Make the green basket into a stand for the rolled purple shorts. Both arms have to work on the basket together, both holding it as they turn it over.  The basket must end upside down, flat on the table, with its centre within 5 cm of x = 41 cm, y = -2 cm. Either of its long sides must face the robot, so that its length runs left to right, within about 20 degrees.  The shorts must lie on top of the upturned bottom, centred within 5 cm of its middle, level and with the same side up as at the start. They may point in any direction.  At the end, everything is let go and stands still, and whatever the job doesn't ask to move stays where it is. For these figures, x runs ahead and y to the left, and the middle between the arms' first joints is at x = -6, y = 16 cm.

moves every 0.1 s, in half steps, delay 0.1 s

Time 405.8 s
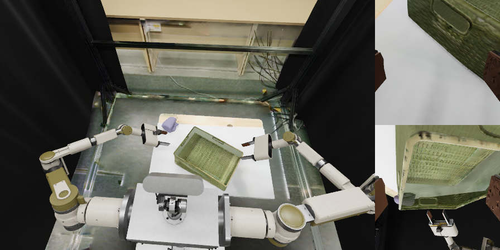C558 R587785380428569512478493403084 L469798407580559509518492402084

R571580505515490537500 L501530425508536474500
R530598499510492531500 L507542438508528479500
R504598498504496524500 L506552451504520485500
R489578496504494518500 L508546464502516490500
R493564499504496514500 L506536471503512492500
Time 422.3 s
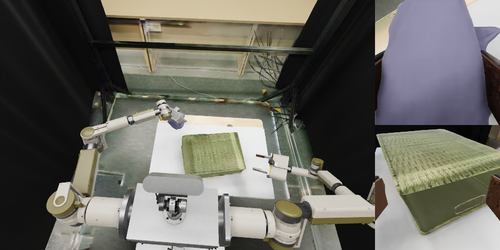C558 R601788364411527536537500593084 L487782435522593530580500439065

L603498412500516500490
L602498410500516500490
L602498410500516500490
L604498411500516500490
L604498411499516498490
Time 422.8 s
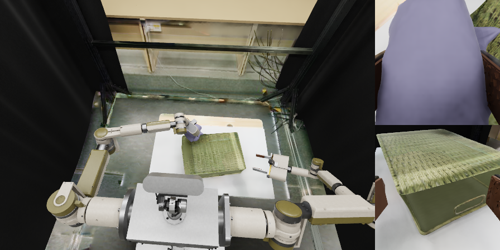C558 R601788364411527536537500593084 L513781412526593526570501429065

L604498409499516498490
L588510423500514500490
L577520432500510500490
L552532454
L534540469
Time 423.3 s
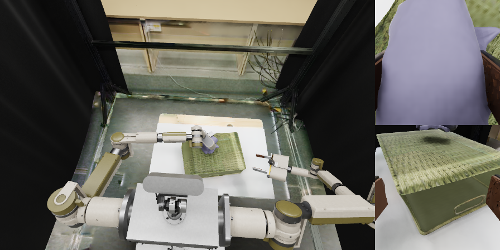C558 R601788364411527536537500593084 L536784392529593523561500421065

L519532483
L510520489
L505510496
hold
hold
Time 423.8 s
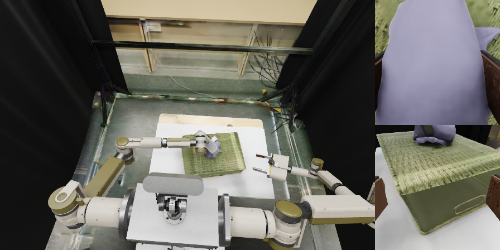C558 R601788364411527536537500593084 L539790389529593523561500421065

hold
L500500500500502500520
L500500500500502500520
L500500500500500500512
hold
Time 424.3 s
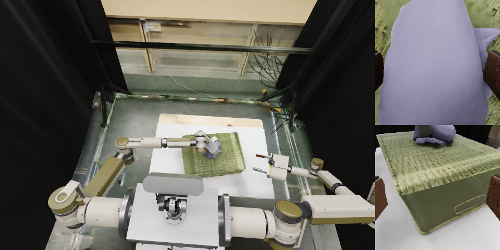C558 R601788364411527536537500593084 L539790389530593523561500421084

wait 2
L495472498
L490446493
L480420496
L471404494
L454402501
